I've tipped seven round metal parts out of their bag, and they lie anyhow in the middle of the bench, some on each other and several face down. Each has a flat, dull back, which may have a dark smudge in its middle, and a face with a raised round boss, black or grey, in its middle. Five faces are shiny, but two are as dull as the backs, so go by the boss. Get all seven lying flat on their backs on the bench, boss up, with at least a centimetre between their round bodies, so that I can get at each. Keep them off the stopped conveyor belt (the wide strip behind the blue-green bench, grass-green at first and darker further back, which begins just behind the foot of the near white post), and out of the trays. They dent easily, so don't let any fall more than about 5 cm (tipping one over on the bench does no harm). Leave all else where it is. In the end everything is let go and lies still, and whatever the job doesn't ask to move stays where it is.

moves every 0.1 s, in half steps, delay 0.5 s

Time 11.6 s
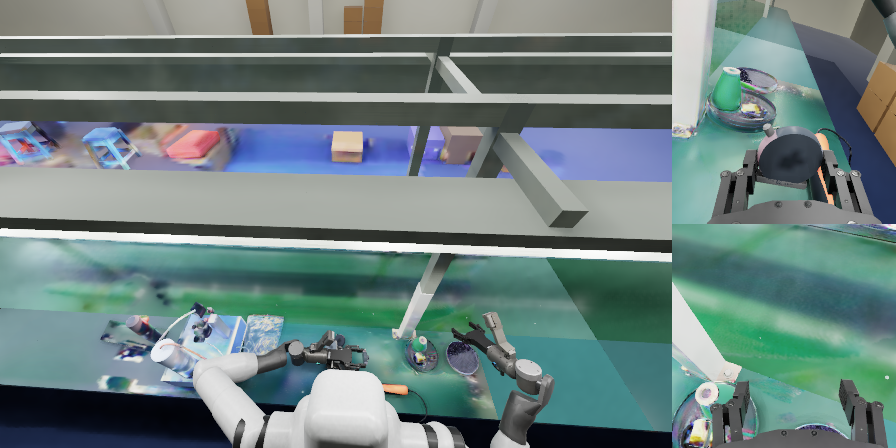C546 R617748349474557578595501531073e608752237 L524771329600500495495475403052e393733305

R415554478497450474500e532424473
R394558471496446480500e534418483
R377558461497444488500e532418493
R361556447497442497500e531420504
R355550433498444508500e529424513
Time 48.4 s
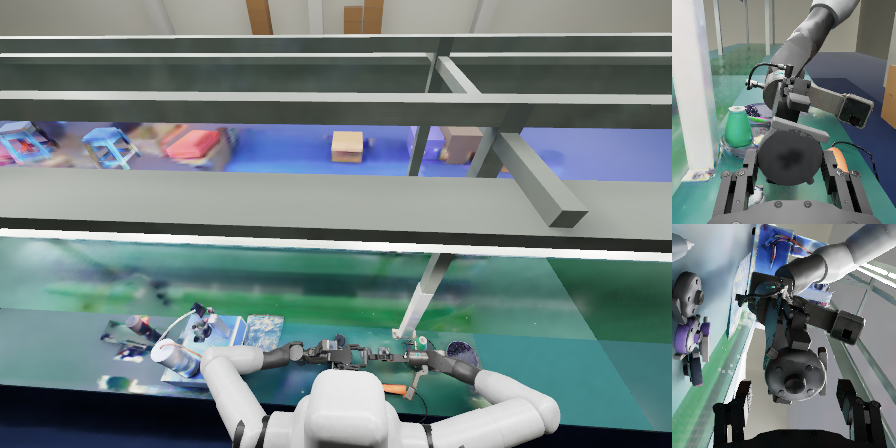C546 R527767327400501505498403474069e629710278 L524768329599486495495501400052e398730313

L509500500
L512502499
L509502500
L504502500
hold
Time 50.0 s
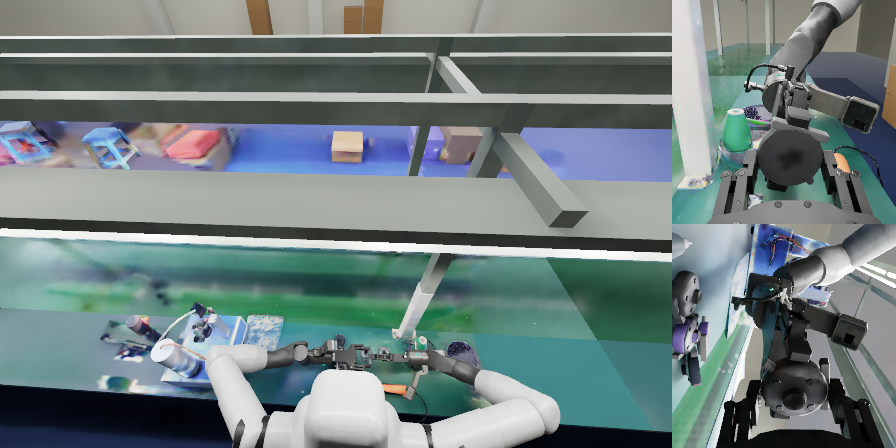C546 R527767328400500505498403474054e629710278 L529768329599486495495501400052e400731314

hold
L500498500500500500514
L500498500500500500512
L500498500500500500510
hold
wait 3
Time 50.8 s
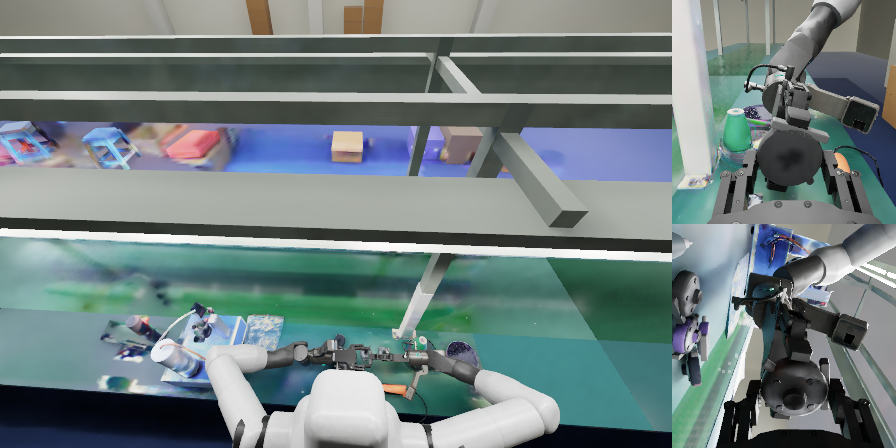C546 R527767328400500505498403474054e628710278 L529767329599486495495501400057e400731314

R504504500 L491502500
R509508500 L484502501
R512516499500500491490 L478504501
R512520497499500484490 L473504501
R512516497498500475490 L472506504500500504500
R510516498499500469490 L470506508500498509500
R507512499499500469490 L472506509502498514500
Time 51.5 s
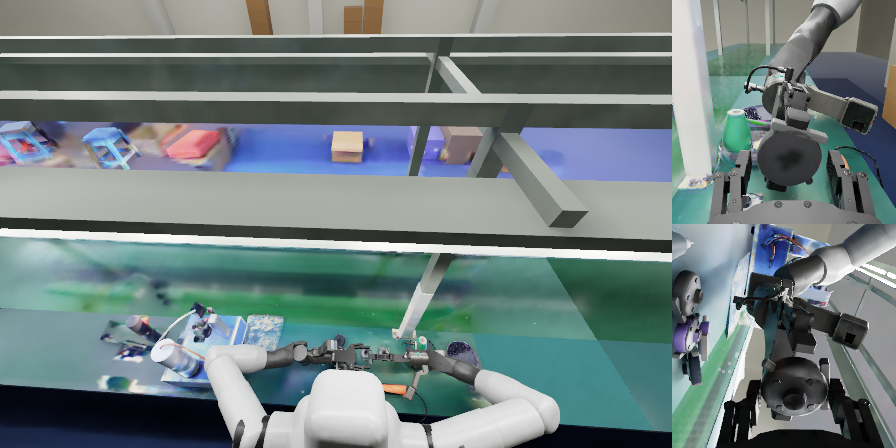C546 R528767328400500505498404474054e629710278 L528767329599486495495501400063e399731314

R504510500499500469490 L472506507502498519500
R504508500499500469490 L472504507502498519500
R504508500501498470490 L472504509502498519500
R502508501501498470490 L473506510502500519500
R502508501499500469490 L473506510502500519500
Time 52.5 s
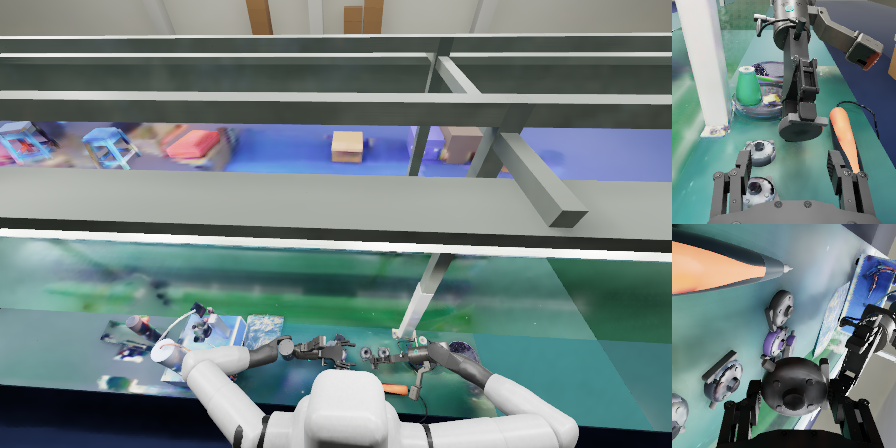C546 R533778326414550503450416478054e631705268 L514771332600509497497502400063e389719307

R501510498499498469490 L474504512502498523500
R499510497499498469490 L474502512503498521500
R499510497499498469490 L474504512503498521500
R501512498500498467490e482494558 L474504512502500523500
R501514498500498467490e476494562 L474504512502500523500
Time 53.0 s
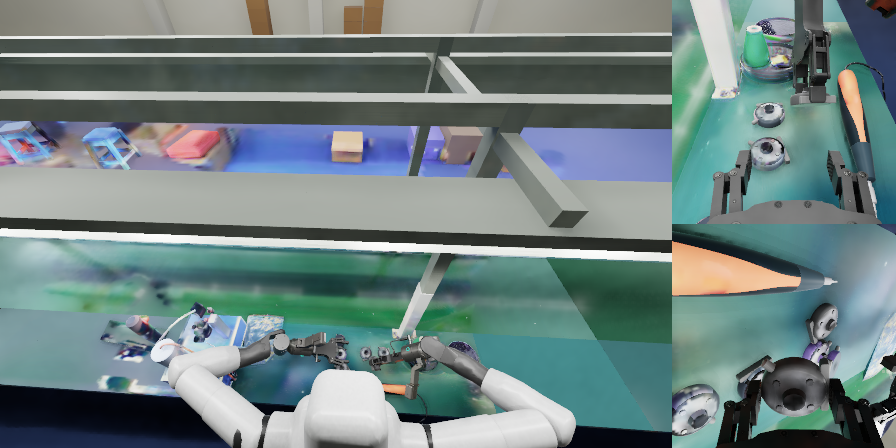C546 R534782326433574502427434481054e630703272 L507773335596529500498504400063e384712302

R497514497499498469490 L476504513503498521500
R500514496497498468490 L476504513503498521500
R501514498497498468490 L474504512502500523500
R504518502497498468490 L476504513502500523500
R504516502498498471490 L476506513503498521500
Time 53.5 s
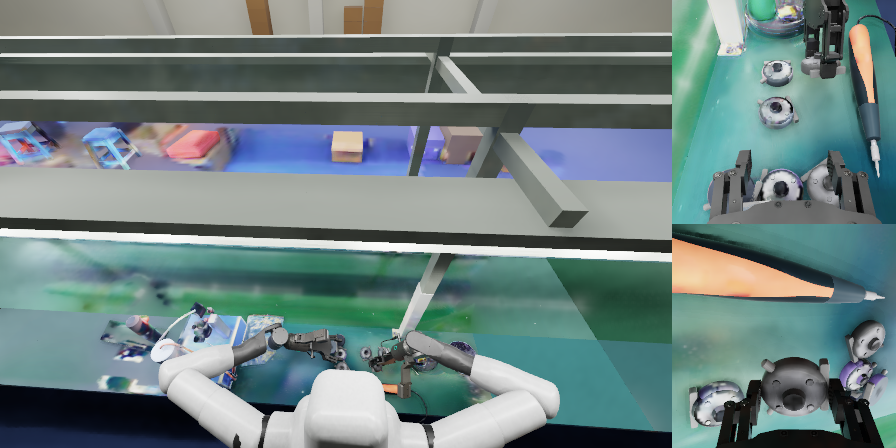C546 R536786325458591501411459482054e626700285 L500776338587549501499505400063e382708298

R502514501500498476490 L479506512504500520500
R502508501501500487490 L489502506501500512500
R502506501500500491490 L490502507501500512500
R503506499499500488490e471476524 L486506507502500514500
R502506501500500491490e469472525 L488504508501500512500
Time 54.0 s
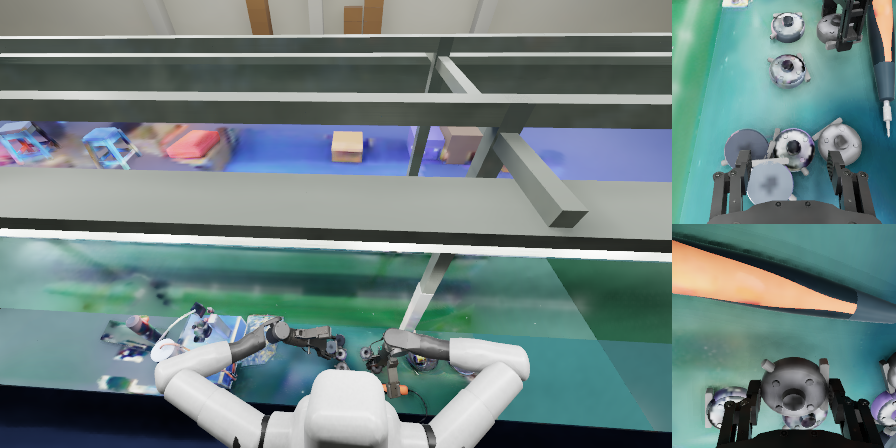C546 R536790325486599498403486482054e616696303 L494778342575566504500506400063e381704298

R505506504501500489490 L489504506500500509500
R504508502500500487490 L490504507500500509500
R502510501500500491490 L490506507500500509500
R501512498e480480510 L490506507501500507500
R503512499e483476508 L490506507501500507500e501506503
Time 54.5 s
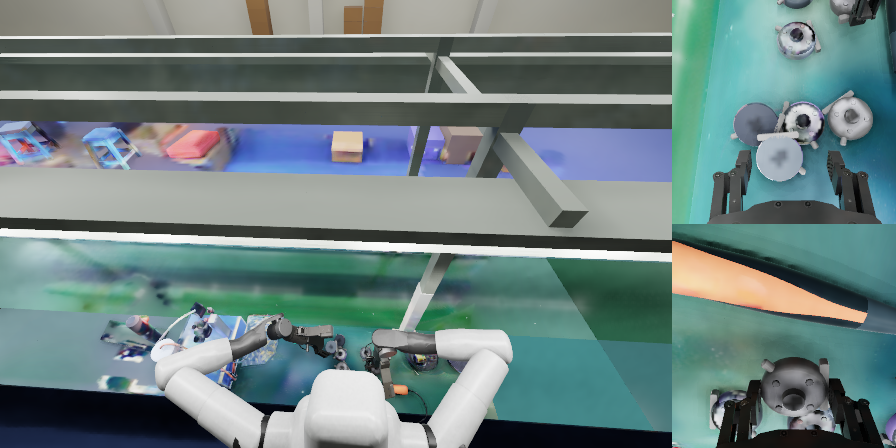C546 R536792324498600497402498481054e608693311 L489780344565576506500508400063e382702299

R505508504 L490506507500500509500
R503508503 L494508504499500506500
R499508502 L494508504499500506500
R500508500 L494506504
R500508500 L497506503500500504500
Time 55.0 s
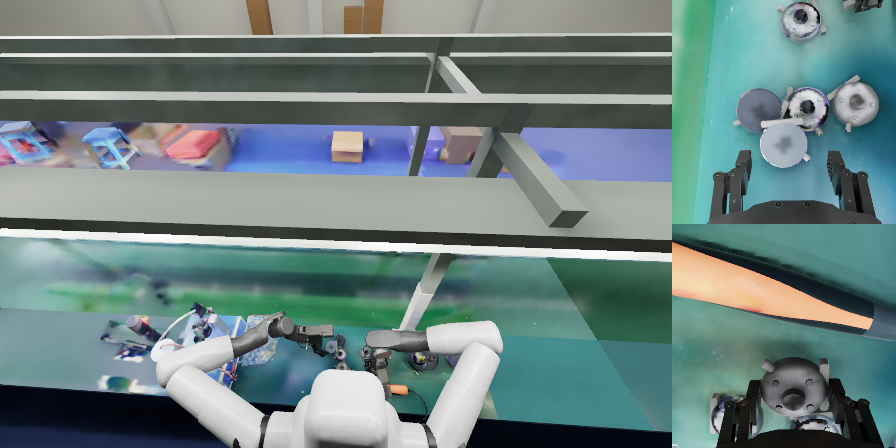C546 R536794324504600497402504481054e602690316 L487781345559580506499508400063e383701300

R501508498e494494504 L496508505502500505500
R501506498e494492504 L498508504
R502506501 L501508503500500504500
R499506502 L502510501
R499506502 L502508501500500504500
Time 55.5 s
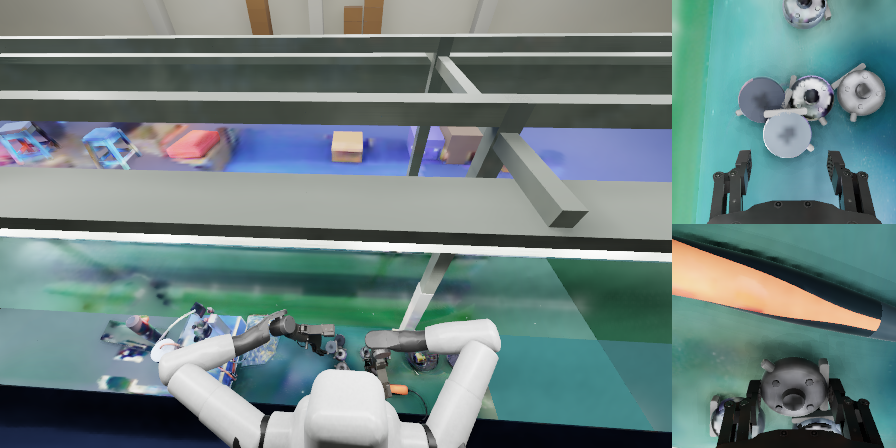C546 R537796325505600497402504481054e601689316 L485782346555583506499508400063e383702302

R500508500 L502510501
R503508499 L504510500500500504500
R501508498 L503510499
R500508500 L503508499498500504500
R500508500 L503510499497498505500
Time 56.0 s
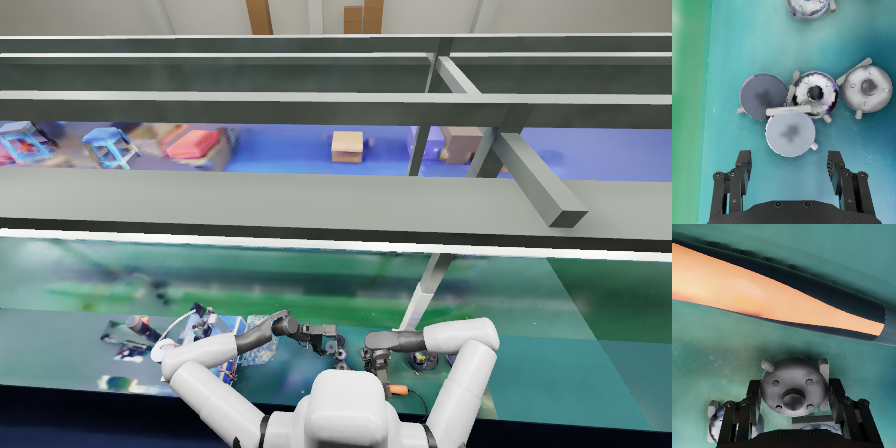C546 R537797325505600497402504481054e600689317 L485784347552585507499509400063e385702304

R500506500500500500514 L500508500
R500504500500500500513
R500502500500500500510
hold
hold
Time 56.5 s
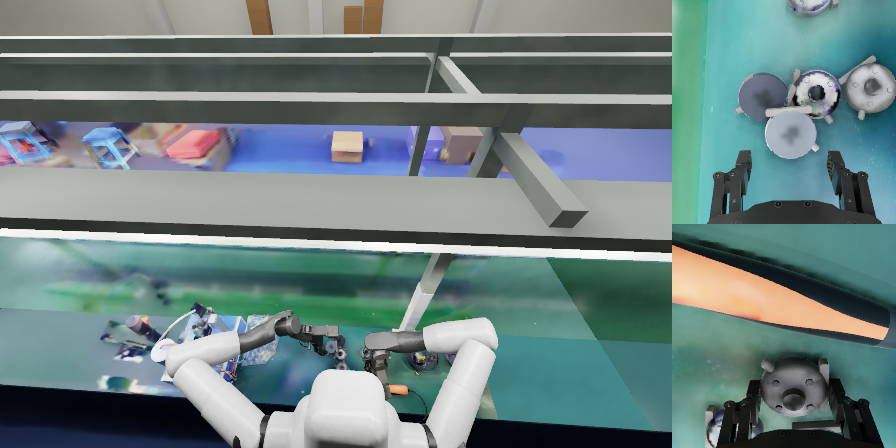C546 R537799325505600497402504481054e599689317 L486785347549587507499509400063e386701306

hold
hold
hold
L502506501
L504510500
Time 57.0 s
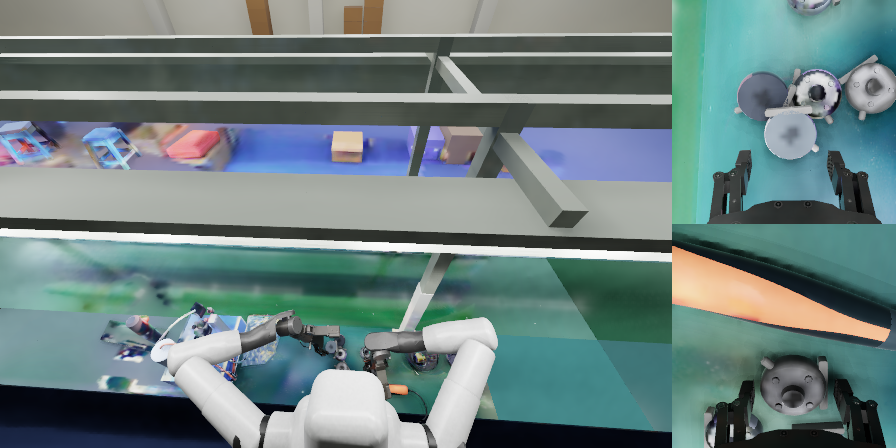C546 R537799325505600497402504481065e599690318 L486786347548588507499509400063e387702307

L506512501
L506514501
L504514500499500502500
L505514498
L504514500
L504516500499498502500
L506516501
L505514498
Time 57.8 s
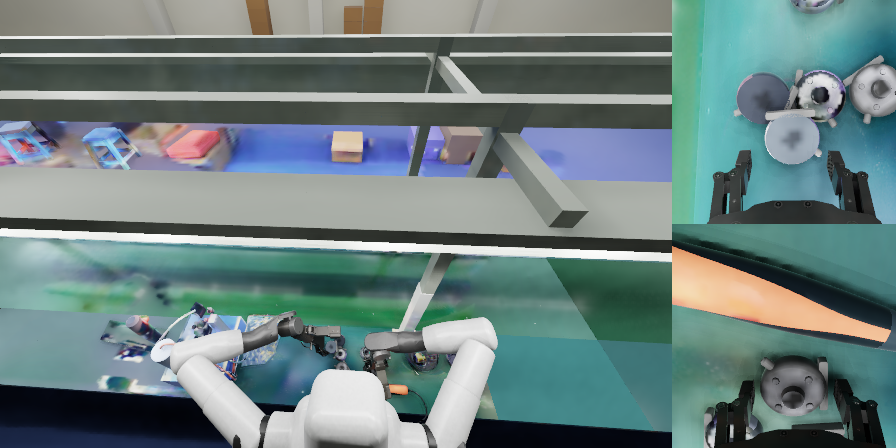C546 R537799325505600497402504481065e599690318 L487789347547588507499509400063e388703308

L504514500
L504514500499500502500
L504514500
L506514501
L507514499
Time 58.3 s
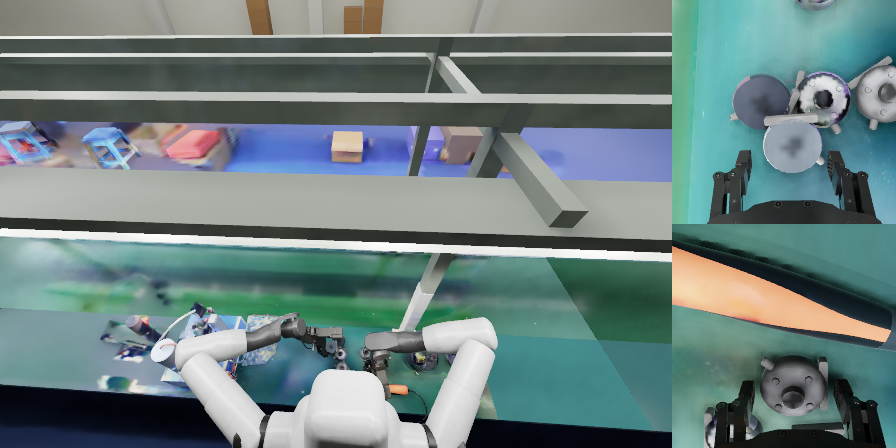C546 R537799325505600497402504481065e599690318 L488792347546588508500509400063e390704311

L505514498499500502500
L503508499
hold
hold
hold
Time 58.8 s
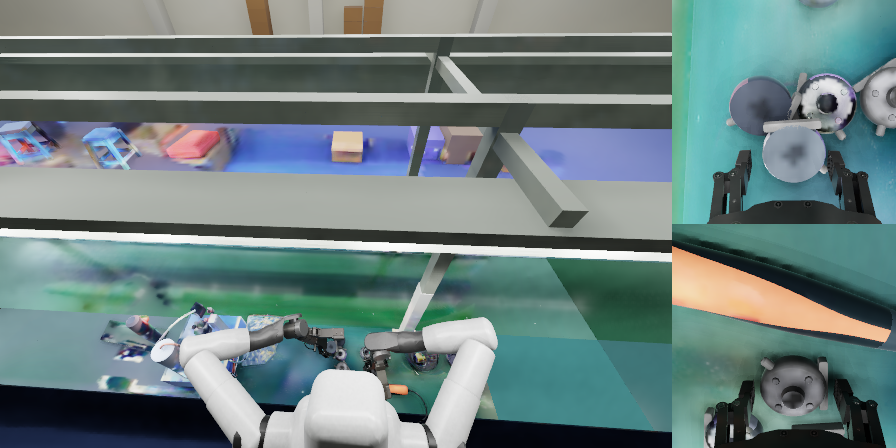C546 R537799325505600497402504481065e599690318 L489795348545589508500508400063e391705313

R500488500 L501502498500500500460
R500476500 L501500498500500500460
R501468503 L501500498500500500460
R501476503 L501500498500500500460
R498476504500502513500 L501500498500500500460
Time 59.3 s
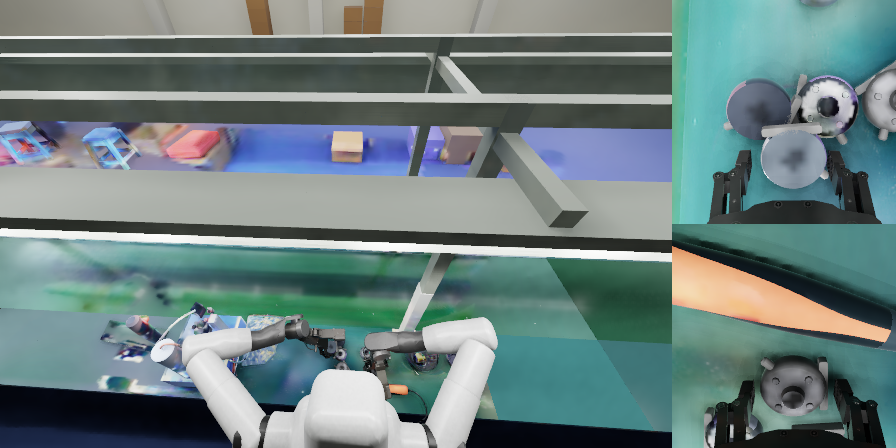C546 R537799325505600497402504481065e599690318 L490797348545589507500508400063e392706314

R497474501502504525500
R498472504503504528500
R498474499501504527500
R499482502502504521500 L501488498
R500486500501504516500 L503476499500500496490
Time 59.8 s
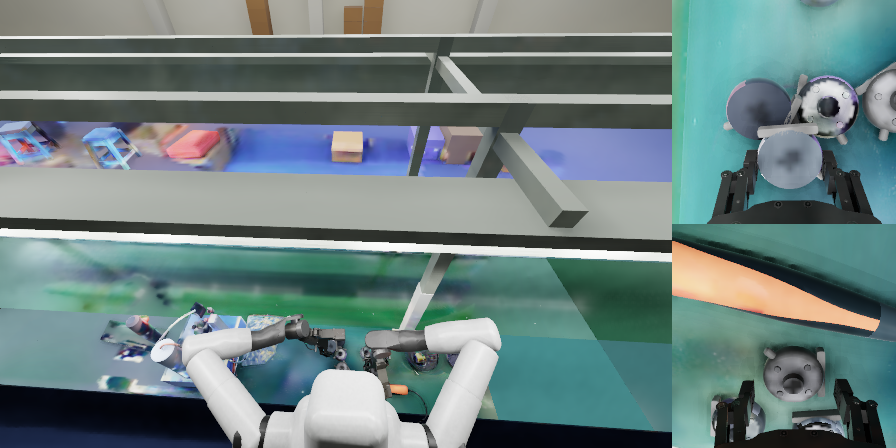C546 R537795324503600497402502481065e602687315 L490797348545589507500508400051e392706314

R498488499500502515500e532518464 L503466503503500495490
R500488500500502513500 L502466505503500495490
R497488501500504513500 L509468500501500489490
R496488500500502515500 L516470499499500482490
R497488501501502516500 L518472495500500480490
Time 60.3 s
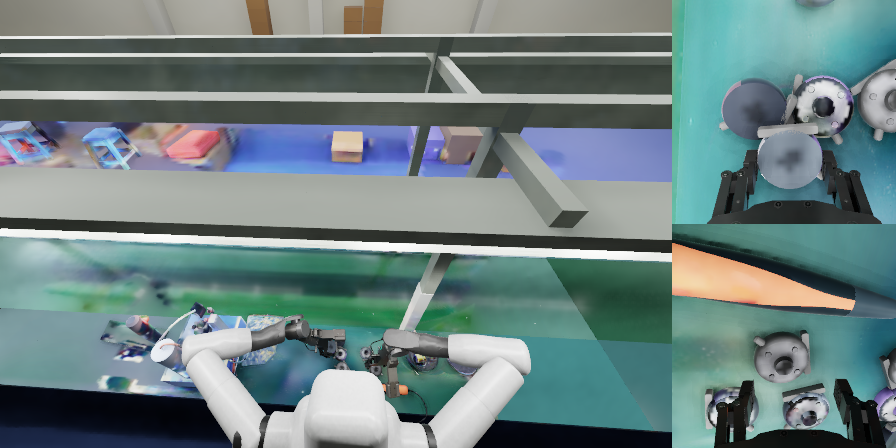C546 R536789325481598498403481485065e615689302 L490796347545589507500507400051e392705313

R499490502500502513500 L514476493500500480490
R498490499500502515500 L518480491499500478490
R497488501501504516500 L518482491498500477490
R499488502500504515500 L518482489498502477490
R499490497499502513500 L514486493499500484490
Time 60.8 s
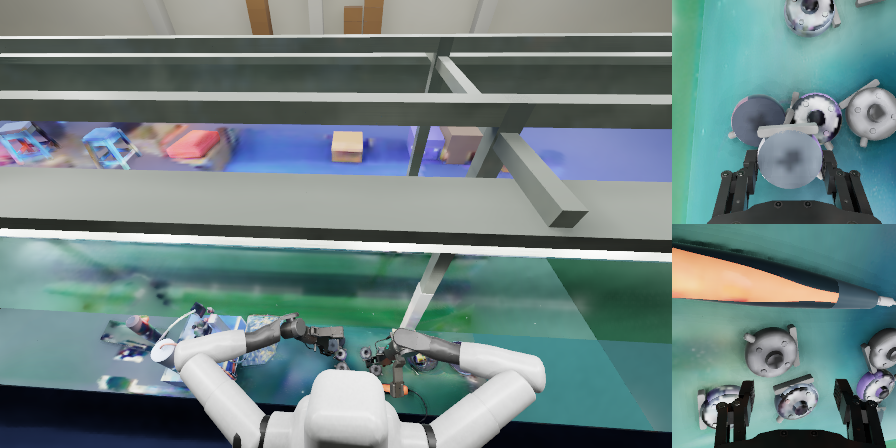C546 R535787325468595499406469486065e621692294 L492789346554584507500508400051e389704309

R501488503501504518500 L513490495500500485490
R498484504500504524500 L519484493501500478490
R498484504498504528500 L518486491498500475490
R498482504498504528500 L518488491498500477490
R500482504499506526500 L518490491498500477490
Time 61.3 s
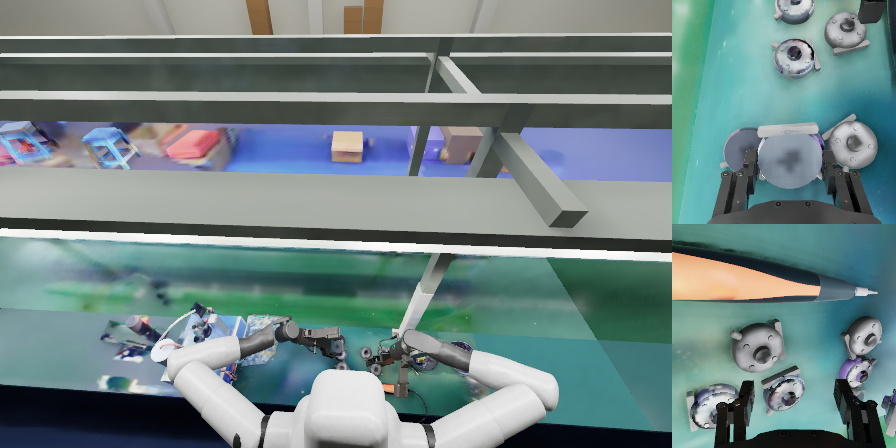C546 R535784325456590500411456488065e626695285 L497784343569572505500506400051e385707304

R500482504501506527500 L519488491498500475490
R499482502498504528505 L518492491498500477490
R499484502498504528505 L518492491498502477490
R500484504498504528500 L518490489498502475490
R501484503496504527500 L518490489498502475490
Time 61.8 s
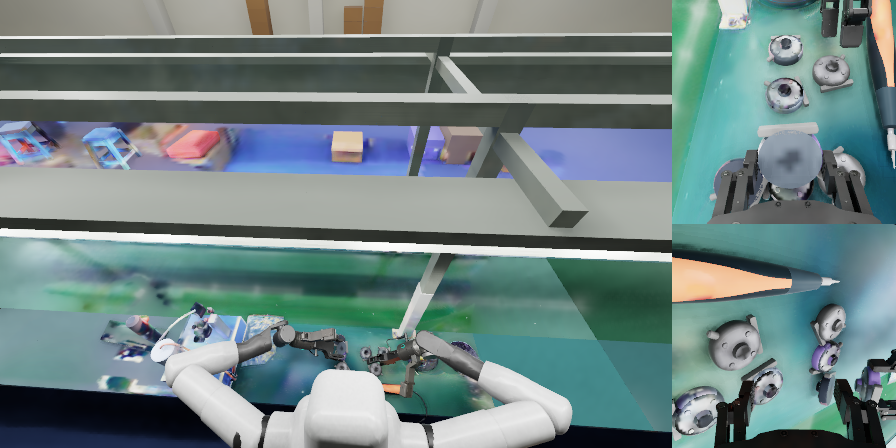C546 R533780326436577501423437491065e629700275 L503780340582557503500505400051e384709302

R501486503497504525500 L520492490496500476490
R499486502497504525500 L520492490496500476490
R499486502496504527500 L520490490498502477490
R499486502498504528500 L519490491498502477490
R499486502496504527500 L520490490498502477490
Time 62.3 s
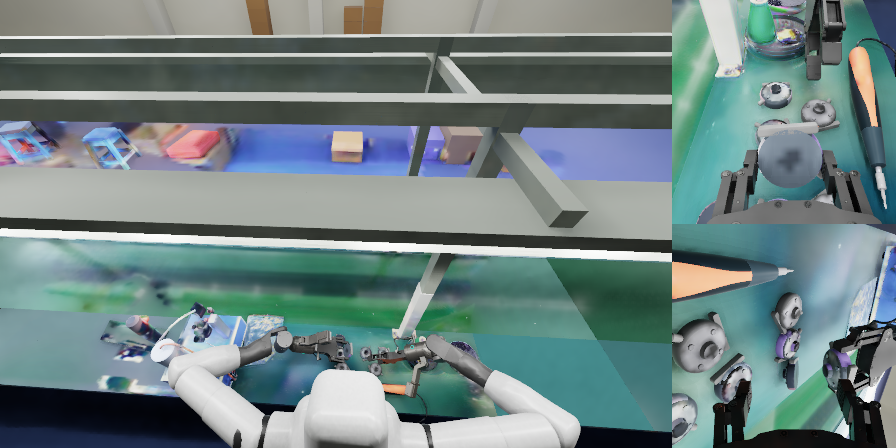C546 R532775326418558502442419493069e631703269 L508776337593536501499504400051e384714302

R496484500496502527500 L520490490499502478490
R495486502497502525500 L519488491498502479490
R496488500496502522500 L517488492498502481490
R497492501498500514500 L511492494500500487490
R497496501499500511500 L511494496499500488490
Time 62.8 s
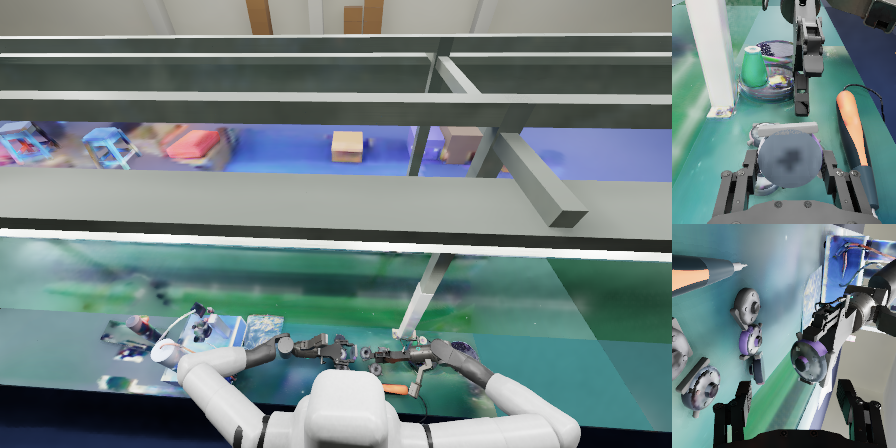C546 R531770327406535504465407496069e631704268 L514772334599514499499501400051e387720305

R497494501499502511500e499512502 L512490497500502487490
R496496498498500508500e500512500 L512490497501502487490
R497492501498500508500 L510490498501500489490
R497492501498500508500 L510492498500500491490
R497494501501500507500 L509492500500500491490
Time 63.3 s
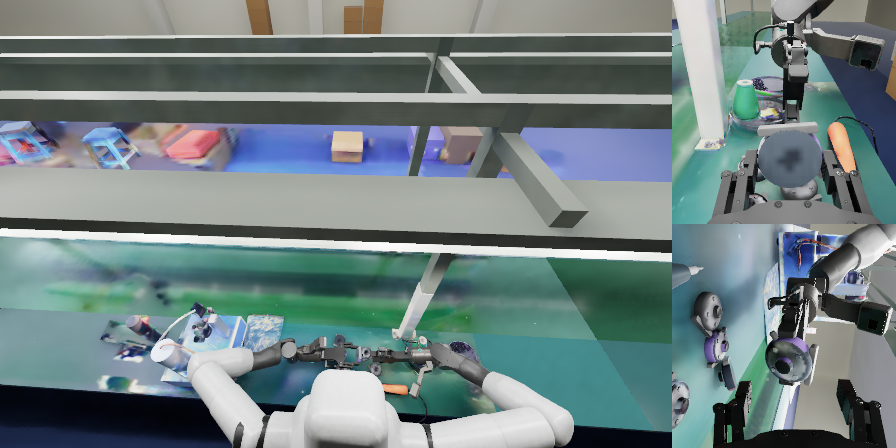C546 R530766327401516504484401498069e630706272 L518769331600498497497500400051e391725307

R499496502500500504500 L506492501500500491490e506518496
R499496502498500504500 L504494500501500494490e504514495
R497494501 L504492502
R497494501500500504500 L505490503500500496490
R497494501 L505490503
